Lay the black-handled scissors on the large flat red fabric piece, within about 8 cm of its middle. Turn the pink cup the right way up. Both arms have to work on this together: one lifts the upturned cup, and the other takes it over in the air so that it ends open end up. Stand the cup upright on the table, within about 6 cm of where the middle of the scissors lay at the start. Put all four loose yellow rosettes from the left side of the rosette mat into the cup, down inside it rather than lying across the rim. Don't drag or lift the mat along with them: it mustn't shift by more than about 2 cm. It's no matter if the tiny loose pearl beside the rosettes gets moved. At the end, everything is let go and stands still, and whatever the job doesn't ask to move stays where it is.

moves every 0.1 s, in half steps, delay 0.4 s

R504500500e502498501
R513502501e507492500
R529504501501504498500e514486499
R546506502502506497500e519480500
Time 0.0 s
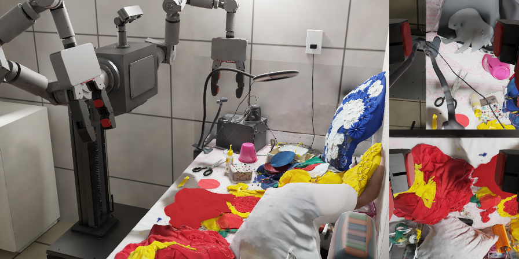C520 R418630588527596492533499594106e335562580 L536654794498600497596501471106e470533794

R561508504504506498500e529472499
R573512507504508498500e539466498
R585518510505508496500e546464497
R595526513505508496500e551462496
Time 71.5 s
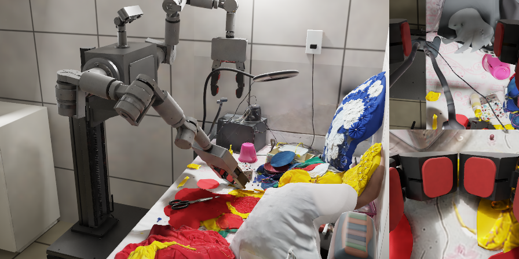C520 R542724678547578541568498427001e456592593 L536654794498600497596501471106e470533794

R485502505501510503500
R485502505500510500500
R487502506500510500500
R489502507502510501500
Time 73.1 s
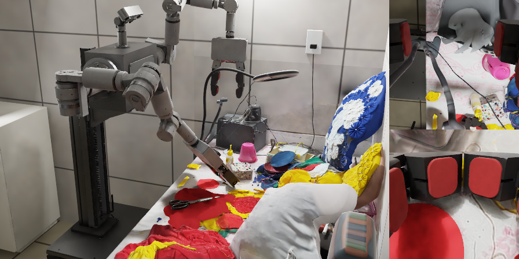C520 R536725683556578530549498413001e459586607 L536654794498600497596501471106e470533794

R497502505
R494502506502504501500
R495502504
R495502504502504501500
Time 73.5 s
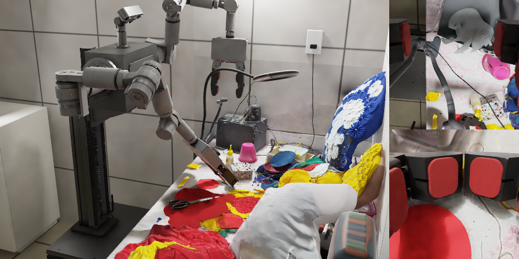C520 R535725684556578528546498411001e459585610 L536654794498600497596501471106e470533794

R494502506
R497502505499504502500
R495502504
R494500506500504500500
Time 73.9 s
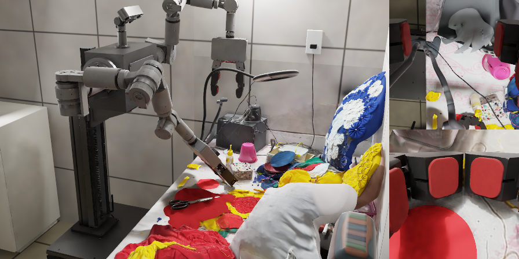C520 R535725684557578527544499410001e460585611 L536654794498600497596501471106e470533794

R495502504
R496502502
hold
hold
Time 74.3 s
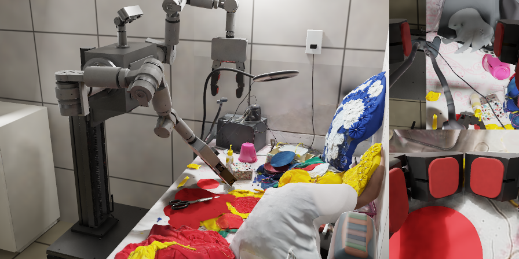C520 R534725685557578525542499409001e460584614 L536654794498600497596501471106e470533794

hold
R494502513
R492502525
R493502519
R492500516502498501500
R491500523
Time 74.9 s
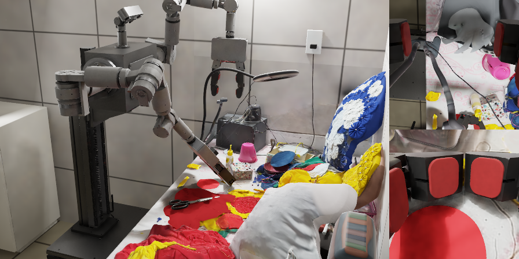C520 R534725686558578525542498409001e460585615 L536654794498600497596501471106e470533794

R490500529
R490500529
R490502529501498503500
R490502529e504510505
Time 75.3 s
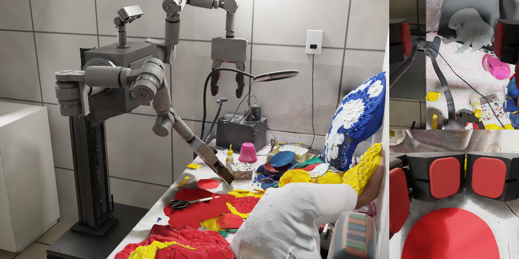C520 R533725691557578526542499409001e461585619 L536654794498600497596501471106e470533794

R488500528500496500500e504514500
R486502524
R486502524500496500500
R484502526502494501500
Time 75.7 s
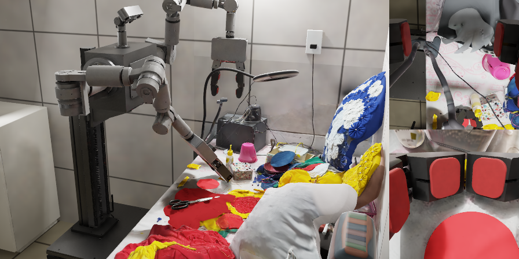C520 R531725696556578526543499410001e461585622 L536654794498600497596501471106e470533794

R484500526
R483500525500494500500
R483502525500494500500e504514498
R483502525500494500500e504516493
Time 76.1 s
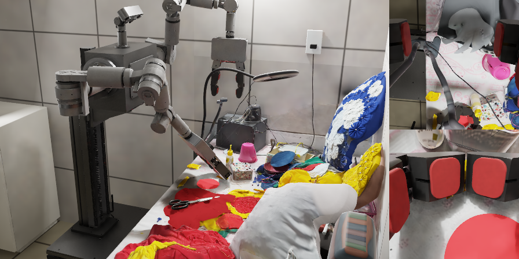C520 R529725701556578528546499411001e461586624 L536654794498600497596501471106e470533794

R481502524501494503500
R482502522
R483500525500494500500
R483500525500494500500e503516495
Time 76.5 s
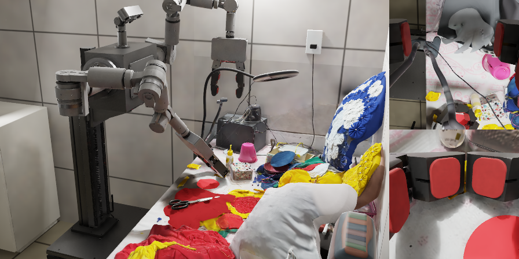C520 R526725706555578530550499414001e462588625 L536654794498600497596501471106e470533794

R483502525502494501500e505518491
R482504522502494501500
R483500525500494500500
R483500525500494500500
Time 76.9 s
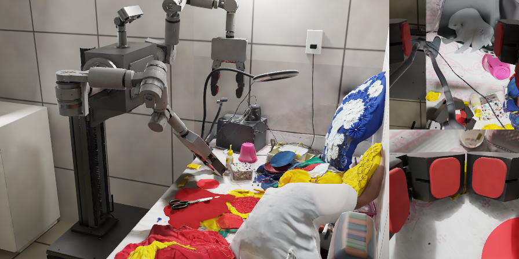C520 R522725711553578533554499416001e462589626 L536654794498600497596501471106e470533794

R483502525499492502500e502514497
R483502525499492502500e504518493
R483502525502496501500
R485502521502496501500
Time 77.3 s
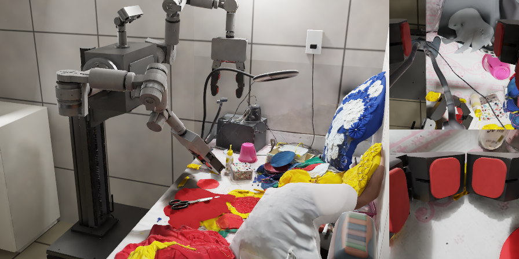C520 R519725716552578535558499418001e462591626 L536654794498600497596501471106e470533794

R484500523502494501500
R484500523500494500500
R489488514
R495478504e500492488
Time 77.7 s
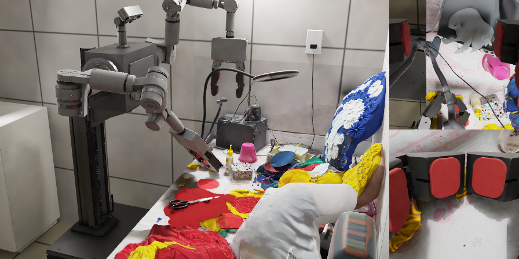C520 R516725721550578538562498421001e463593626 L536654794498600497596501471106e470533794

R499472502e500490481
R502470501
R501474498
R501472498
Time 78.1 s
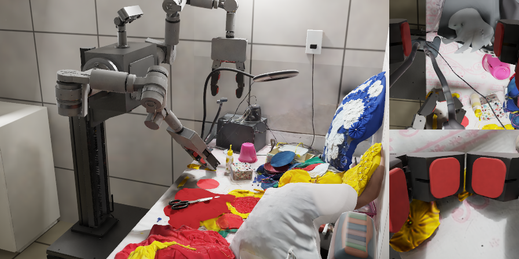C520 R512724725548579540565499424001e463593627 L536654794498600497596501471106e470533794

R501470498
R502470501e497482486
R500474500e498490485
R501486498
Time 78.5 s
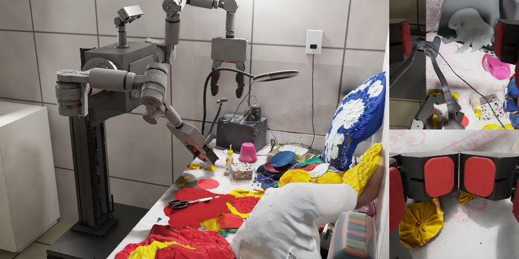C520 R512718725548579539565499424001e462590626 L536654794498600497596501471106e470533794

hold
R501500498500500500514
R500500500500500500512
R500500500500500500509
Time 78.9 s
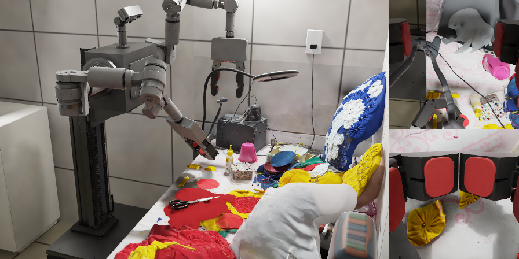C520 R512713726547579540565500424001e462586624 L536654794498600497596501471106e470533794

R500500500500498500508
R500500500500500500506
R500500500500500500509
R500500500500500500509
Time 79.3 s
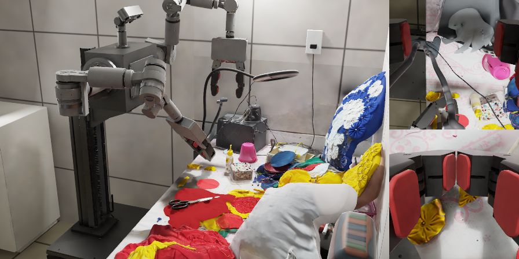C520 R512713725547579540565500424009e462586624 L536654794498600497596501471106e470533794

R500500500500500500508
hold
hold
hold
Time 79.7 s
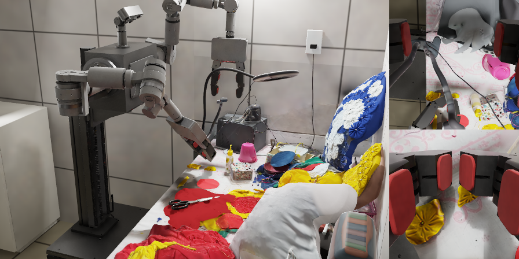C520 R512713725547579539565499424016e462586624 L536654794498600497596501471106e470533794

hold
hold
hold
R500500500500500500506
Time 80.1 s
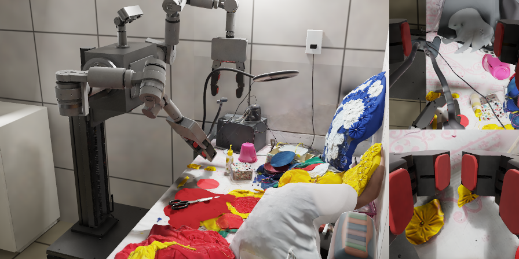C520 R512713725547579539565499424014e462586624 L536654794498600497596501471106e470533794

R500500500500500500509
R500500500500500500509
R500500500500500500509
R500500500500500500496
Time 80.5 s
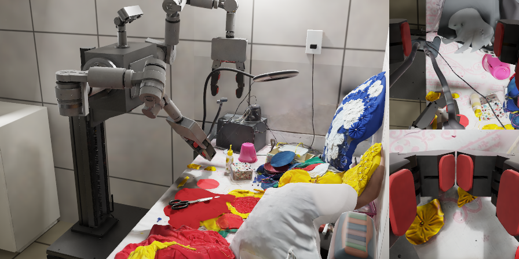C520 R512713725547579539565499424005e462586624 L536654794498600497596501471106e470533794

R500500500500500500495
hold
hold
hold
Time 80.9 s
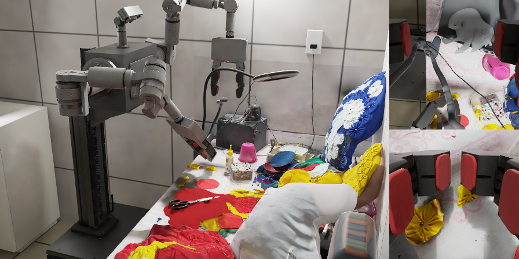C520 R512713725547579539565499424009e462586624 L536654794498600497596501471106e470533794

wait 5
R509496485e497490486
R527484444500498500500e487466455
R542466399499496497500e470436421
R546450366499496497500e454418402
R528440365500496500500e439416400
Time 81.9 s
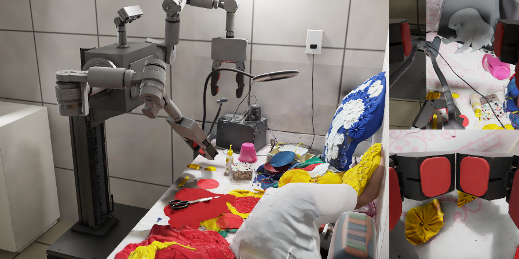C520 R512713725547579540565500424001e461585622 L536654794498600497596501471106e470533794

R509442384e437428415
R500460427501498503500e455456447
R499484471e480482479
R499496495
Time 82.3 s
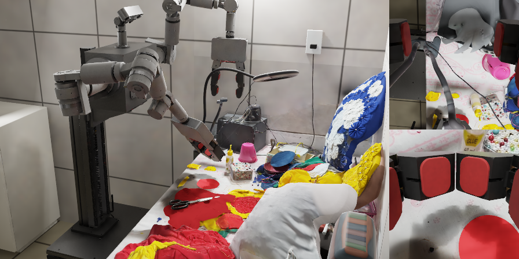C520 R520705703547578541567499426001e455573609 L536654794498600497596501471106e470533794

hold
hold
hold
hold
